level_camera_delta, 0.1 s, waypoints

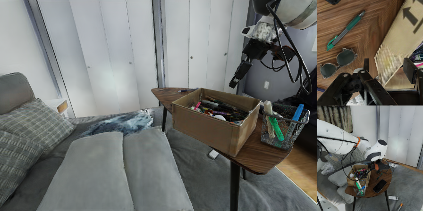R 283 202 586, -43 90 6, -43 -15 -89, 56. Camera 332, -3 43 90, 100 6 0

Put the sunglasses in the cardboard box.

R484517548490529487501
